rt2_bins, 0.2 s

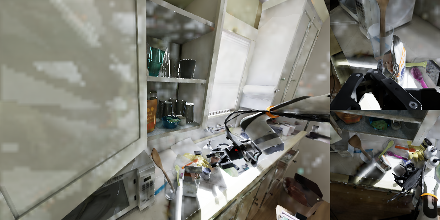R 436 -50 220, 66 58 -47, 65 -76 -2, 69. Camera 299 496 648, 65 -71 -27, -73 -69 5

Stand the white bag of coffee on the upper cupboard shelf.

0 130 131 125 128 128 127 53
